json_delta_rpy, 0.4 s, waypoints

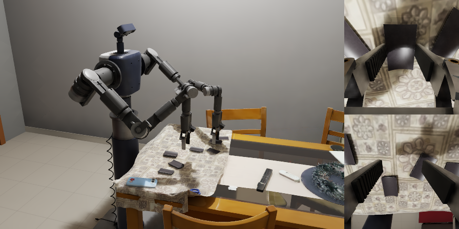R 477 -166 107, 0 1 -100, -1 -100 -1, 64. L 585 121 31, -1 1 -100, -14 -99 -1, 47. Camera 950 -1673 869, -32 88 -34, 94 35 0

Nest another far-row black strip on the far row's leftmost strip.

{"right": {"position": {"x": 0.2, "y": 0.0, "z": 0.0}, "grip": 0.87}, "left": {"position": {"x": 4.0, "y": 9.4, "z": 16.2}, "rotation": {"roll": -0.3, "pitch": -0.3, "yaw": 0.3}, "grip": 0.57}}
